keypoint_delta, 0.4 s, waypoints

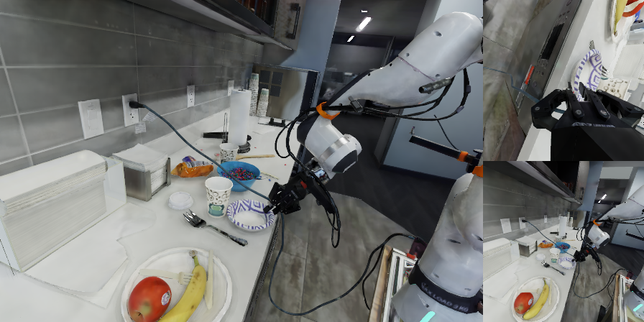R 146 455 638, -66 74 -14, -73 -67 -14, 25. Camera 484, 5 40 91, 99 -11 0

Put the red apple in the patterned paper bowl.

R529460500498501502493492501
